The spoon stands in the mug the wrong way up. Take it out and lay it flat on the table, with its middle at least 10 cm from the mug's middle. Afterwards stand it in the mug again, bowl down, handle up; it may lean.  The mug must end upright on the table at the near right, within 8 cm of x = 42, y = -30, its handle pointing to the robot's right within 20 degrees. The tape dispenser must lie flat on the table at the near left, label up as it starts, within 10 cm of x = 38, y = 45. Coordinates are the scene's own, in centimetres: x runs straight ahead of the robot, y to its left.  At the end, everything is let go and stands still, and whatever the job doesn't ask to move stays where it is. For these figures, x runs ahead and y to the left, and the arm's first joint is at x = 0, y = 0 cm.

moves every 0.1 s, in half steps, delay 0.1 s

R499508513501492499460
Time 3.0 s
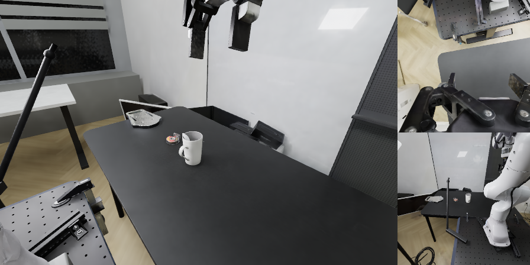C529 R504511309490596472452520585088e405435273

R499516524501486499460
R499536559506466497460
R497554588508448494460
R494576620513430495471
R490590639515418495481
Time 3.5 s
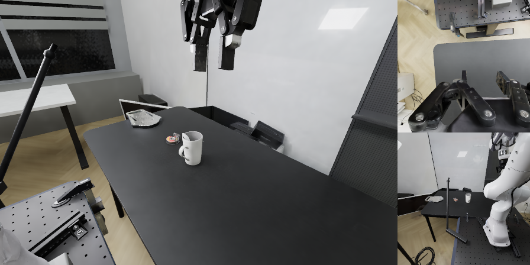C529 R505516318496596474439519577049e406435273

R489598649517412497491
R488600653520410499500
R488600653520408502500
R491598653520406505500
R492598654519406506500
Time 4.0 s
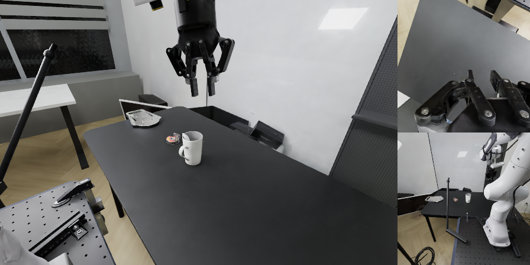C529 R503532343510598485409516539034e411434275

R494598656519406509500
R495600657516408512500
R500600658515408514500
R505598664515406514500
R510598668513406515500
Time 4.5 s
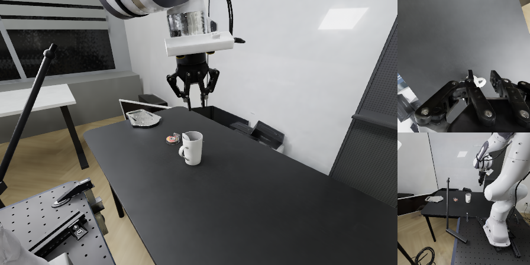C529 R499552375508600504403509475034e426434290

R510600668510406515500
R511604669509406517500
R508612670509404517500
R507620668508404518500
R508618650505412521500
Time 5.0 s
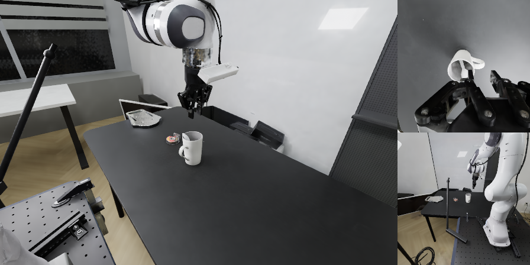C529 R498571403495599510434504425034e442444314

R509612634502420521500
R512586604502438518500
R514562579502454516500
R513534548502472510500
R512512528500484506500
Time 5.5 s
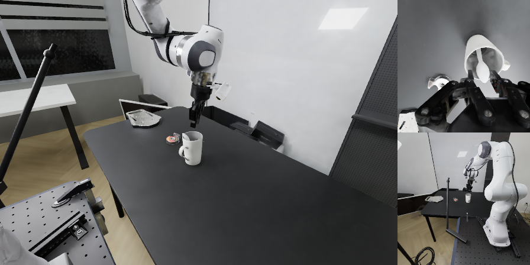C529 R497589422482598506471500404034e455461331

R510498512499490504500
R506494505500492503500
R504494501500494503500
R504498498
R503500497
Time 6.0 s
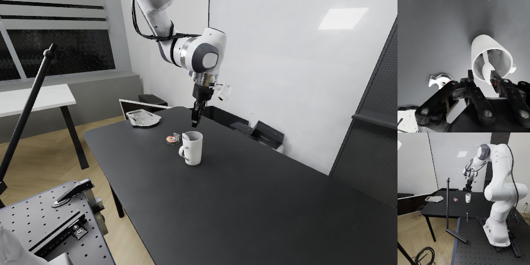C529 R498590425480598506475501403034e457464333

hold
hold
hold
hold
hold
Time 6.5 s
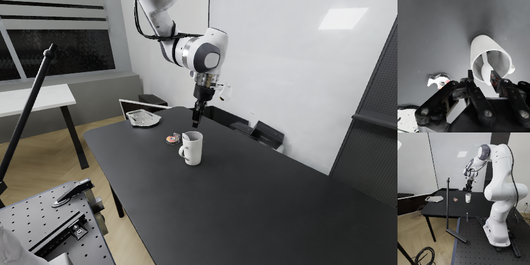C529 R498590424479598505476500403034e458465333

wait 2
R497500494
R491502489497500500500
R482510478
R472518468496500502500
R469528463
R469532463
R479526472
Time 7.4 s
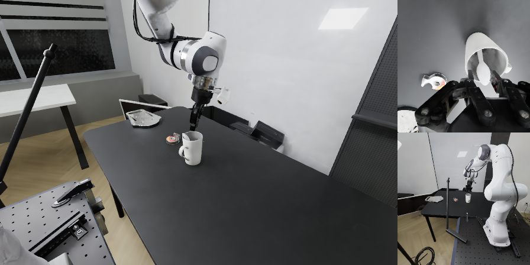C529 R496592422478597503477498403034e458465333

R488520483
R495510490
R497504494
R498504496
R498504496
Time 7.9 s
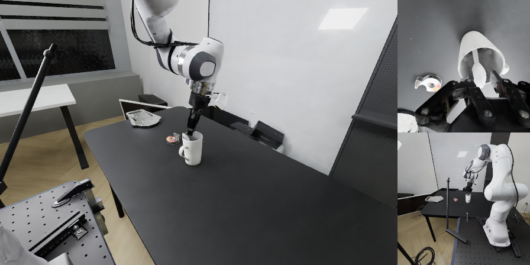C529 R493596419477597502477496403034e458465333

R498506496
R498506496
R498510496
R498512496
R499522499
R499534499503500497500
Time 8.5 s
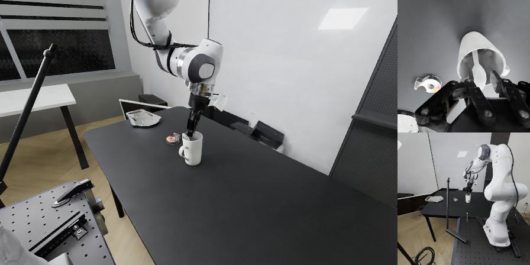C529 R493598419478598502477497403034e458465334

R499544499506500497500
R499550499506500497500
R499542499
R500532500
R497520503
